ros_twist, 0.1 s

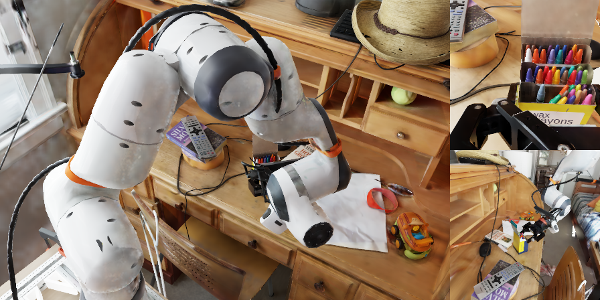R 525 -29 79, 57 71 -40, 78 -63 0, 74. Camera -191 -427 935, 57 44 -69, 62 -79 1

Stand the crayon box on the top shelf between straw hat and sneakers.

twist: {linear: {x: 0.001, y: 0.000, z: 0.054}, angular: {x: 0.00, y: 0.00, z: 0.00}}
gripper: {position: 0.034}
